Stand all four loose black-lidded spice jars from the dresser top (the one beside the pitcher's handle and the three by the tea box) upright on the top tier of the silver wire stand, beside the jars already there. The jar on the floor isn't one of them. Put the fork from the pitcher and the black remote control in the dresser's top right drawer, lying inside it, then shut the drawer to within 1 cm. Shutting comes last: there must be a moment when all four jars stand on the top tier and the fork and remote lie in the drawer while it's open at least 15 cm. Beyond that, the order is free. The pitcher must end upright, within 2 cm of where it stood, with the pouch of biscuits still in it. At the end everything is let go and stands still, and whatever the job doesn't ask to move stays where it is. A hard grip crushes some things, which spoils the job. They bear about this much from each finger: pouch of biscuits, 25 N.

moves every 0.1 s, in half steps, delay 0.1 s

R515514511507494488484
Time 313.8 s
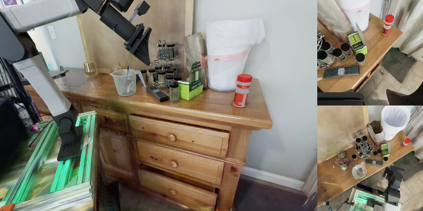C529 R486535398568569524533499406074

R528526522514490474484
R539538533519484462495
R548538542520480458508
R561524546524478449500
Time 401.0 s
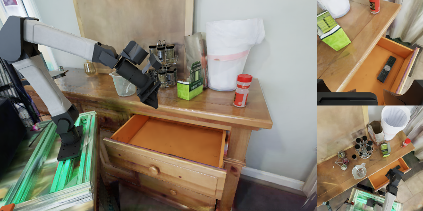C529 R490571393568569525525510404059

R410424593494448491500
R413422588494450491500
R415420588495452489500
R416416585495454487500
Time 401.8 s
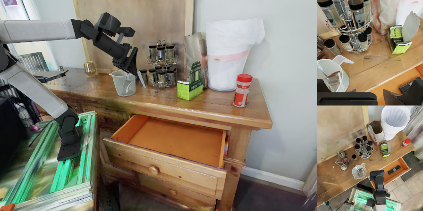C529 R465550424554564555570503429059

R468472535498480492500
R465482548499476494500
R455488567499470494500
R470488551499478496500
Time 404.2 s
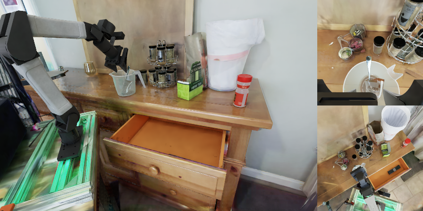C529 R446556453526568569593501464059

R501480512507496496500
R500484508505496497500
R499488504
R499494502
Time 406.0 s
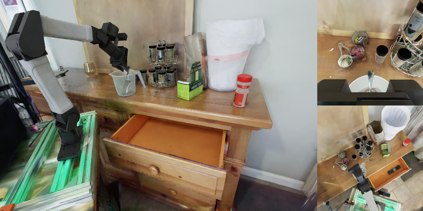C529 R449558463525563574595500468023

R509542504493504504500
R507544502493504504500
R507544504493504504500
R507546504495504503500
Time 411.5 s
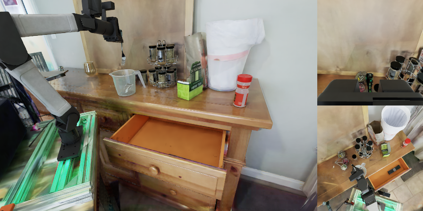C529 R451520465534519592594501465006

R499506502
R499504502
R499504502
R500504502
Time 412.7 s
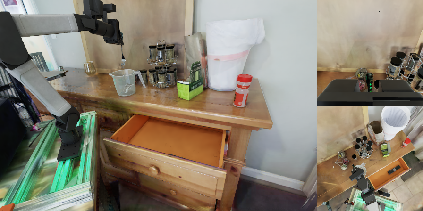C529 R451525463535528589592505462006

R515480405490544535494
R513476404490544535494
R508486401488546536494
R506500402485546539494
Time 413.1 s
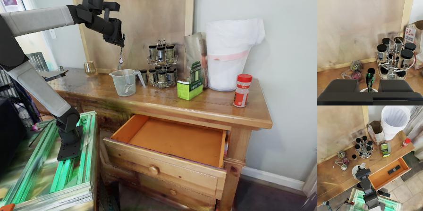C529 R454524451546540579582516445006

R503522398484544543494
R501536397484542543494
R498532418488532534494
R494534427493526529494
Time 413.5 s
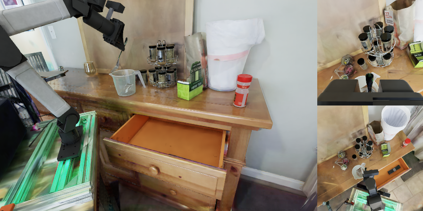C529 R457528440550554567568524430006

R497538431496524526494
R503544429498524523494
R501556430494522526494
R500558436494520526494
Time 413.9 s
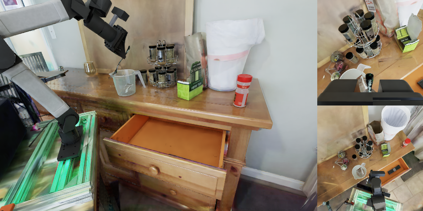C529 R459537428552564556553528420006

R502558435494520526494
R496538453499516519494
R498536453498516517494
R500536451498516515494
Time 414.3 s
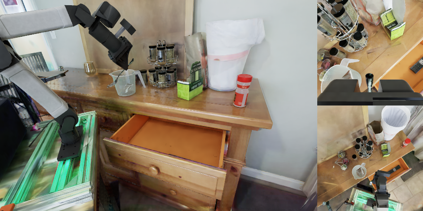C529 R461546419549573549542529414006

R505548439497520519494
R504536450498518515494
R505540455495516514494
R510544458495518514494
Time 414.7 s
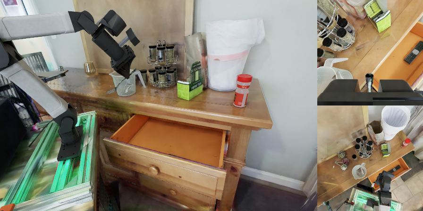C529 R463554411547578541529530409006

R518558450494522516494
R518546458493518512494
R525550469495518512494
R533554475494520508494
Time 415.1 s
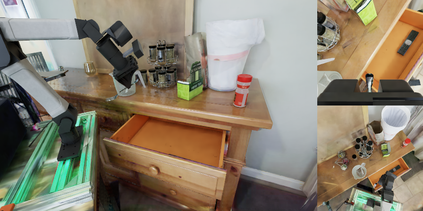C529 R465563404542584534518529406006

R540568471490526511494
R535554475492524508494
R535552477492526508494
R540554478491528506494
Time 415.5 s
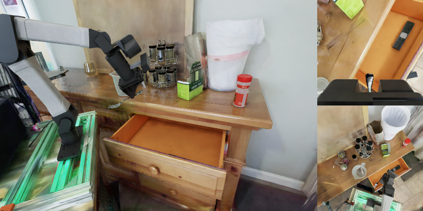C529 R468574401537589527508526404006

R543570475490530511494
R536558479492526508494
R533558477492526508494
R538558478491528506494
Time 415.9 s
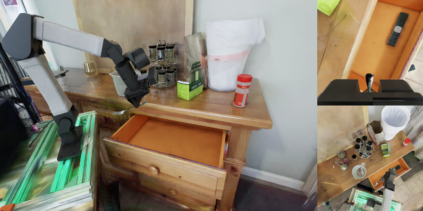C529 R471584399532593520497522402006

R541570475490530511494
R533558477490526509494
R531558476490526509494
R533560477490526509494
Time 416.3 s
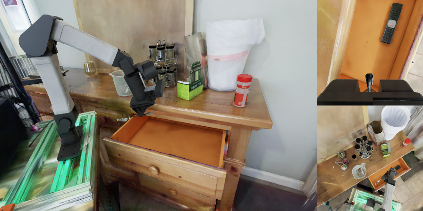C529 R475596396525596512485516403006

R539574474488530511494
R533556477490524509494
R542550479489524505494
R553546482490524502494
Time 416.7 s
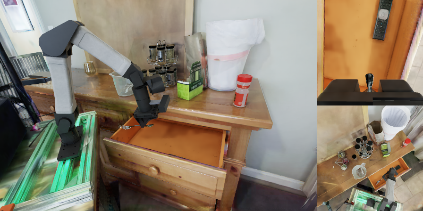C529 R475607393515599506475510404006

R563560480490526502494
R553548482492524500494
R546552484491520498494
R545554489493516496494
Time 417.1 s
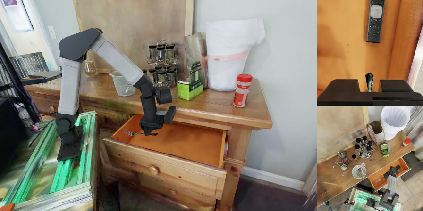C529 R479618391509600501467504406006

R551568491495514495494
R547554490496512493494
R539556492496510493494
R533556494498508490494
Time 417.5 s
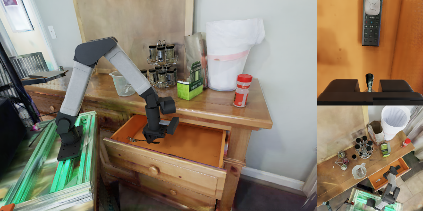C529 R481629390506600499463501407006

R530564497498508492494
R526550496497506495494
R519542495497506495494
R521534495497506495494
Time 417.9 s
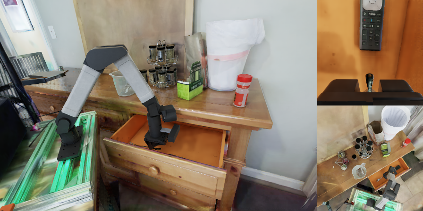C529 R481639390505600499463501407006

R521532495497506495494
R517530494497506497494
R519518493497506495494
R521514495497506495494
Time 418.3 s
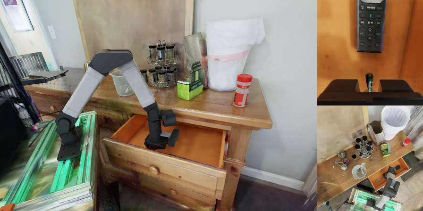C529 R480644390504600498463500407006

R523512494498506492494
R519518495497506495494
R517520494497506497494
R515520494497506497494
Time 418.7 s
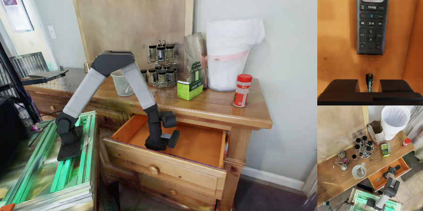C529 R481646390505600499463501407006

R517514494497506497494
R521506495497506495494
R521502495497506495494
R521502495497506495494
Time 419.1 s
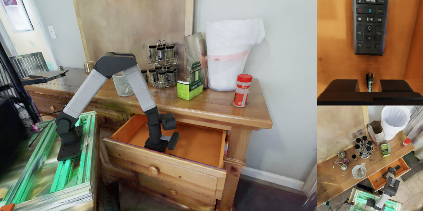C529 R480648390504600498462500407006

R521502495497506495494
R521502495497506495494
R521500495497506495494
R517500496497504497494
R509500496
hold
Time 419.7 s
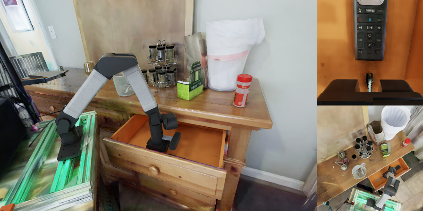C529 R484648389507600497460500408006

R494500500
R494500500
R494500500
R494500500
R494500500
R494500500
R494500500
R494500500
R494500500
R496500501
hold
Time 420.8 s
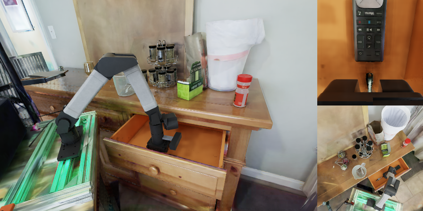C529 R483648389506600497460500408006

hold
hold
hold
R500500500502500500540
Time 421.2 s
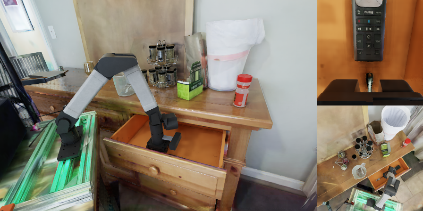C529 R483648389506600497460499408006

R500500500502500500540
R500500500502500500540
R500500500501500498519
hold
